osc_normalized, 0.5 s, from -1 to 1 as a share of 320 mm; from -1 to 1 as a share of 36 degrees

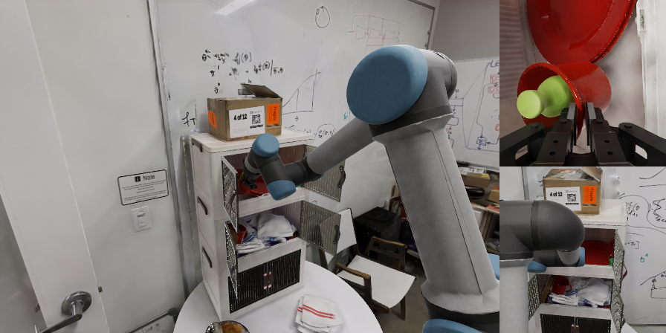R 718 132 663, 73 -17 -66, -64 13 -75, 8. Camera -61 584 1008, 81 -49 -30, -52 -85 -2

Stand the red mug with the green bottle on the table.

[-0.002, 0.000, 0.007, -0.002, -0.030, -0.003, 0.99]
